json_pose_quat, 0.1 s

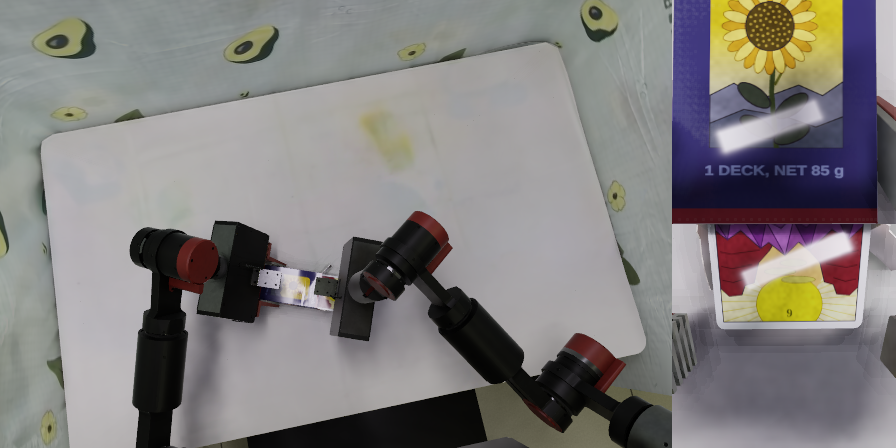R 294 -2 38, 6 14 -99, 94 -35 0, 70. L 334 108 21, -15 -41 -90, -94 34 0, 60. Camera 222 24 976, 20 -4 -98, -20 -98 0
{"right": {"position": [0.294, -0.002, 0.038], "rotation": [0.042, -0.818, -0.570, -0.063], "gripper": 0.070}, "left": {"position": [0.334, 0.108, 0.021], "rotation": [0.183, 0.559, -0.798, 0.129], "gripper": 0.060}}

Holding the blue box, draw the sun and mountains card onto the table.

{"right": {"position": [0.294, -0.003, 0.036], "rotation": [0.041, -0.818, -0.570, -0.064]}, "left": {"rotation": [0.183, 0.559, -0.799, 0.129], "gripper": 0.056}}
